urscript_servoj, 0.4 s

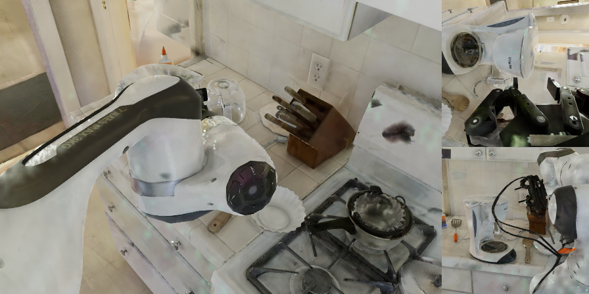R joints 4 -38 0 -145 75 136 -1, 489 147 351, 60 71 -38, 24 29 93, 55. Camera 18 -226 816, 62 40 -68, 55 -84 0
servoj([0.0648, -0.6718, -0.0064, -2.5255, 1.3097, 2.3761, -0.0235])
rq_move(95)

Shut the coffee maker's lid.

servoj([0.0633, -0.6641, -0.0037, -2.5182, 1.3111, 2.3780, -0.0221])
rq_move(97)
